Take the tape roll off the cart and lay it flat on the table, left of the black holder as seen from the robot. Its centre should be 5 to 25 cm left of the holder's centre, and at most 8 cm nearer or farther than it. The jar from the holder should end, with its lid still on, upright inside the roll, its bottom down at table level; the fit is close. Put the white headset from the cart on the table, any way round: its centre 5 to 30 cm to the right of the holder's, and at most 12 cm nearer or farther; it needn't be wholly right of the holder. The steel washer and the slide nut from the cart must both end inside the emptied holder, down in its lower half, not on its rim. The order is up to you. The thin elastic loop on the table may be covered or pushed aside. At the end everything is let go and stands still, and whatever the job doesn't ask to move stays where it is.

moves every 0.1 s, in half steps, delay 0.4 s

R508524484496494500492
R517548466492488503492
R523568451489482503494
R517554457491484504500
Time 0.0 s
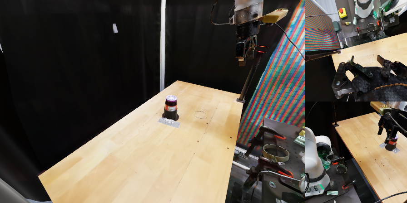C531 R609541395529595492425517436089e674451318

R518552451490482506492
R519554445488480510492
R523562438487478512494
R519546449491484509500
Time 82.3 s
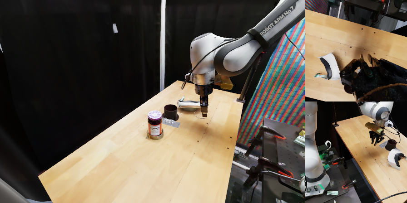C531 R567596373523597495466503406026e641461340

R589494431496494494500
R577492443498496495500
R579492442498494495500
R582492441496494494500
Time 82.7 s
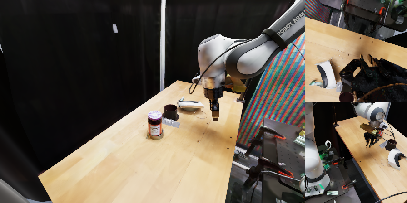C531 R576597365528596493469502405026e645458336

R588494433496494494500
R573494445498496495500
R576494444498496495500
R581494443498496495500
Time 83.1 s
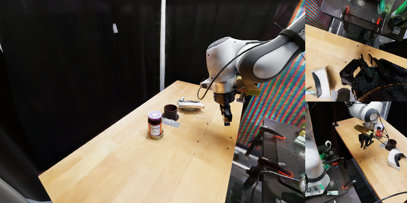C531 R586597357534594493473502404026e649456331

R589496436496494494500
R574494448
R577498447499496497500
R581502447499496497500
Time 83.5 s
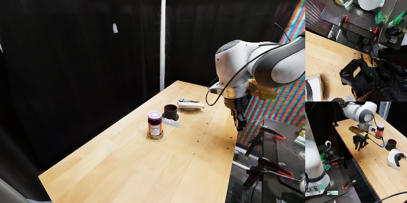C531 R595597350539592492477501403026e653454327

R590508443500496496500
R576508453
R574516457501498498500
R575528460
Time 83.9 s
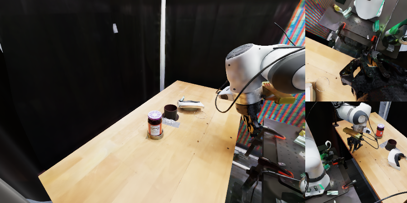C531 R605598342543590491480500402026e657453323

R579538455501500503500
R565534466
R562542471504500506500
R555544476504502506500
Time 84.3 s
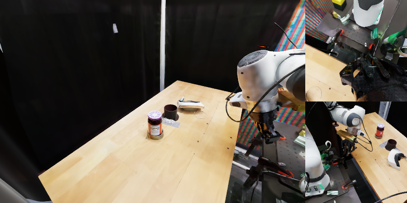C531 R615600335547588491483499401026e661452319

R552546477504502506500
R548546477504504506500
R540540480504504506500
R529538483504506506500
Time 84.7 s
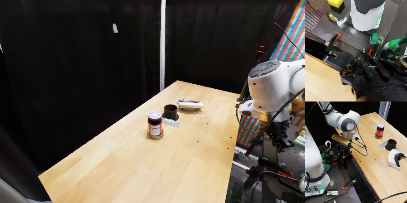C531 R624605330549587491484499401026e662452318

R520536488504506505500
R514534491504506505500
R513532493505506503500
R513530496505506503500
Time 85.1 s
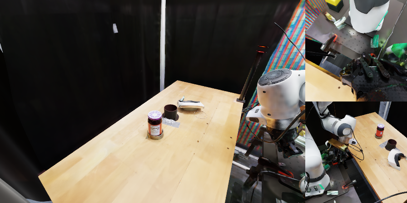C531 R630611327548587492486499401026e660452318

R514530498505506503500
R513530500505504503500
R512524504505504503500
R511518505506504501500
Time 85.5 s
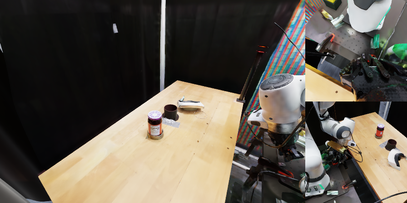C531 R631614326547588491485498401026e657453320

R510512507505506503500
R507508508507506504500
R505508507507506504500
R507506508507506504500
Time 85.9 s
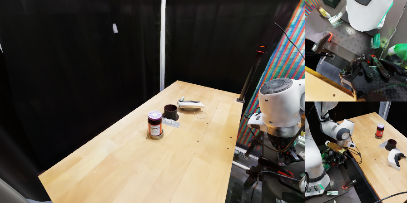C531 R632617325547588491485497401026e654453322

R509506505505504503500
R509504505
R506502501
hold
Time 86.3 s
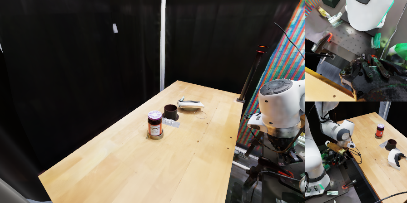C531 R632618325547588491484498401026e653454323

hold
hold
hold
hold
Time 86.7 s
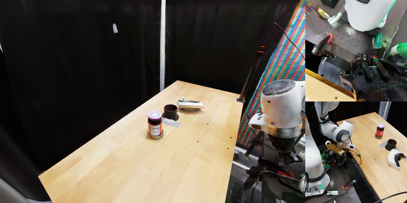C531 R633619326546588492483500402026e653454323

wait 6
R504504500
R511510497
R513512496
R513516496
R509518496
R505520494
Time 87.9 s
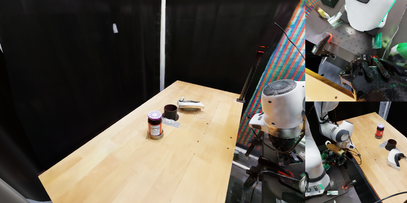C531 R633619326546589492483500401026e653454323

R504522493
R504522493
R504522493
R502520492
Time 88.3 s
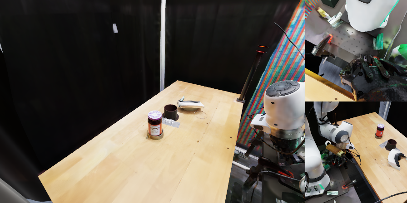C531 R634619326545589493484501401026e653454323

R501518494
R501518494
R500518496
R500516496
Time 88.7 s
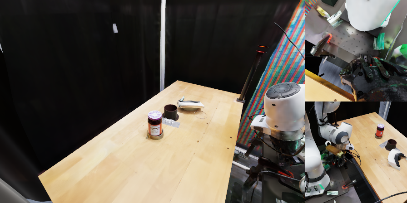C531 R634621326545589494484501401026e651454325

R500514496
R497512496
R497512496
R497512496
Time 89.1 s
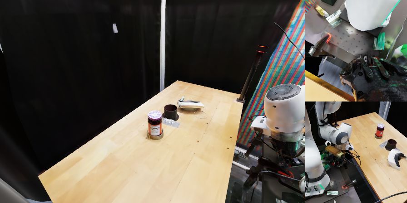C531 R635622326545589494484501401026e650455326

R497510496
R497508496
R497506496
R497506496
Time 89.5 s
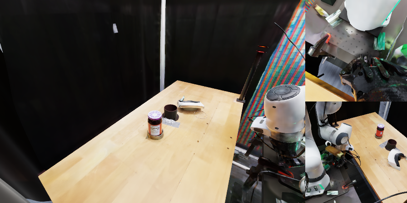C531 R635622326545589494484501401026e649455326

R497506496
R497504496498500499494
R497502496498500499494
R497502496498500499490
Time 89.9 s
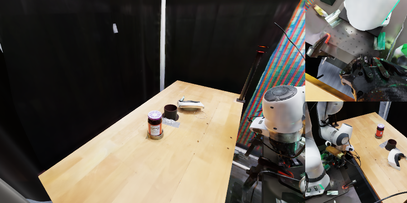C531 R635623326546589493483501401026e648456327

R500496496498500499495
R500500500500500500500
hold
hold
hold
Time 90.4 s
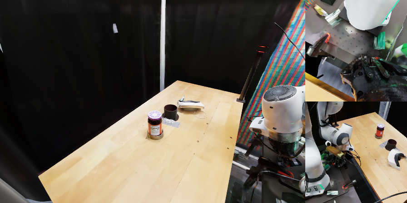C531 R634623326546589493483501401017e648456327

R500500500500500500495
R500500500500500500495
R500500500500500500487
R500498500500500500489
R500498500500500500489
R500498500500500500489
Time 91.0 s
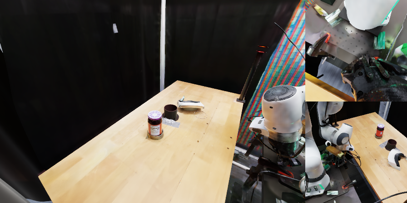C531 R634623326546589493483501401012e648456327

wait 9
R496468503
R493438505
R470406527
R447382547
R432390557504496506490
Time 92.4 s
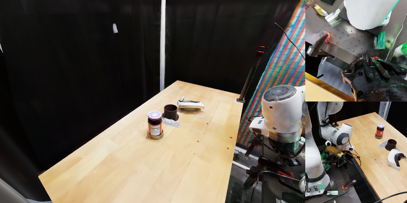C531 R634623326546589493483501401011e649455326

R430410558501498507490
R433430556499500506490
R455456540
R452470541496500503490
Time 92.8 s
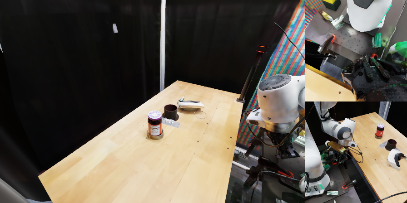C531 R629613329547588492482501402011e657453321

R445478546499498502490
R434482554499498502490
R447488542
R444492543497500501490
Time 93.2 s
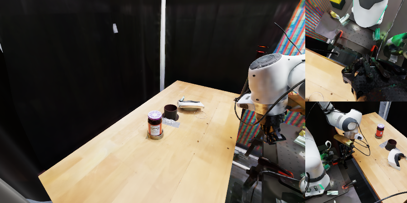C531 R619603336543590493480502402011e664451317

R438494547
R428492553499500502490
R444494543
R441496544498502499490
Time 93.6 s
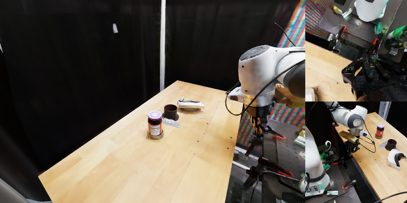C531 R610599343540592494479502402011e662452319

R437496549500504500490
R427494555501504503490
R443498545
R441500546502504501490
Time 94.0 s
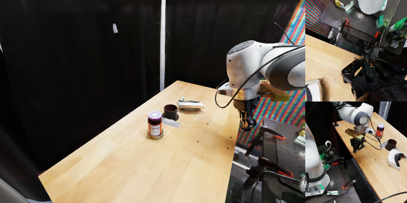C531 R601598350537593493477502403011e657453324

R437500549503506504490
R427498555503506504490
R441500544503504504490
R440502548503506504490
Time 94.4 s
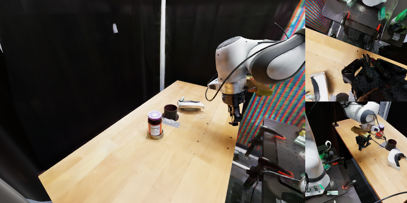C531 R592596356533594493475501403011e653454328

R436504550503506504490
R425502558504508506490
R439504545504506505490
R435506548504506506490
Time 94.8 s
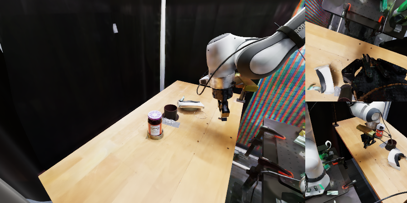C531 R582595363529595493472501404011e649456332

R432508550505508507490
R421506558506508510490
R435508548505506507490
R432510550505506507490
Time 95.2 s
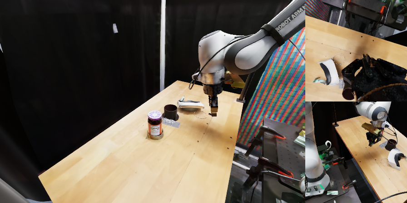C531 R573594370525597493468501405011e645458337

R426510552504508509490
R417510561505508512490
R432510549504506509490
R432512550504508509490
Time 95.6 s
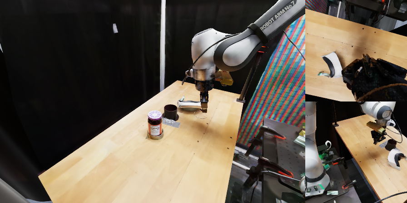C531 R565593377520598494464502407011e642461340

R426512552504508509490
R415510560505508512490
R431510548504506509490
R427512550504506509490
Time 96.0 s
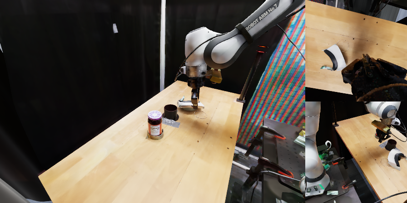C531 R555593384515599495460501408011e638464344

R423512553506508510490
R414512559508510511490
R431512548505508507490
R432534544505506507490
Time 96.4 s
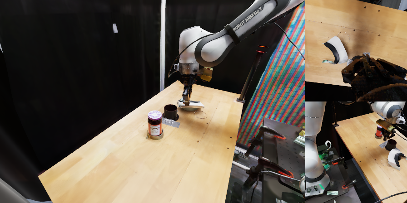C531 R546592391509599496457500410011e634467348

R433556542505506507490
R436564541505504507490
R451578531504502505490
R463580519
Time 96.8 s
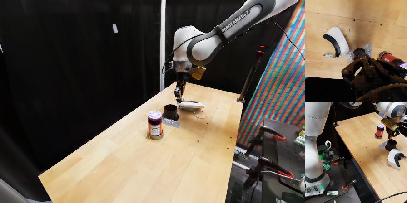C531 R537592398504600497452499412011e630472352

R475574510
R479564505
R482552504
R485542503507500499490
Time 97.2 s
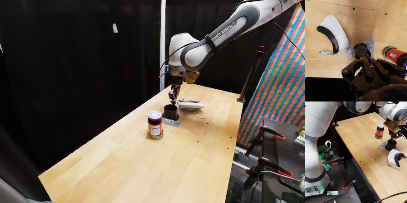C531 R531599403500600498450498413011e626478356

R485534503507500499490
R487532503
R487530503
R487530503
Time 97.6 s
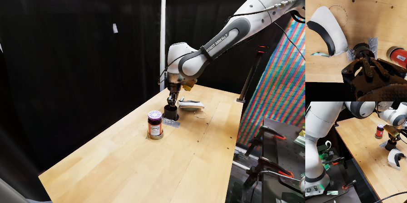C531 R530608404500600497450498413011e623483358

R489530503
R489526503
R487522503
R487516503
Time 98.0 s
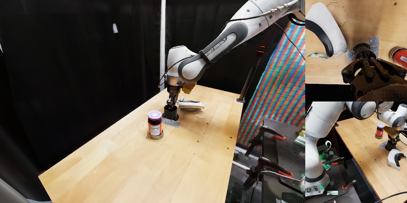C531 R530611404500600498450498414011e621484359

R487512503504498500515
R489512503504498500515
R489512503504498500514
R490512502503498499506
